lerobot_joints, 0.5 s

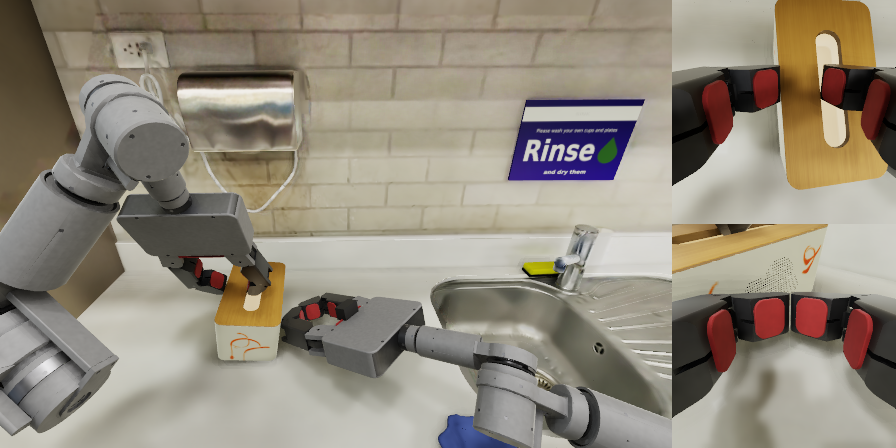R joints 143 -80 21 92 21 -37 -141, 689 91 33, 59 73 -33, 75 -65 -10, 1. L joints -163 -104 129 -80 -22 122 -50, 697 224 105, 47 -1 -88, -5 -100 -2, 22. Torso joints 483. Base. Camera 124 -1 538, 90 -1 -44, -2 -100 -1
{"right_j1.pos": 143.0, "right_j2.pos": -80.4, "right_j3.pos": 20.9, "right_j4.pos": 91.6, "right_j5.pos": 21.3, "right_j6.pos": -36.9, "right_j7.pos": -141.2, "right_grip.pos": 1, "left_j1.pos": -163.3, "left_j2.pos": -103.7, "left_j3.pos": 128.9, "left_j4.pos": -80.4, "left_j5.pos": -22.3, "left_j6.pos": 122.4, "left_j7.pos": -49.5, "left_grip.pos": 21, "t1.pos": 483.2, "forward.pos": 0.0, "left.pos": 0.0, "turn_left.pos": 0.0}

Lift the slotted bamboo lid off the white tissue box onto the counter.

{"right_j1.pos": 142.7, "right_j2.pos": -81.0, "right_j3.pos": 20.5, "right_j4.pos": 90.5, "right_j5.pos": 20.7, "right_j6.pos": -35.8, "right_j7.pos": -141.5, "right_grip.pos": 0, "left_j1.pos": -163.2, "left_j2.pos": -103.9, "left_j3.pos": 128.9, "left_j4.pos": -80.3, "left_j5.pos": -22.5, "left_j6.pos": 122.4, "left_j7.pos": -49.2, "left_grip.pos": 13, "t1.pos": 483.2, "forward.pos": 0.0, "left.pos": 0.0, "turn_left.pos": 0.0}
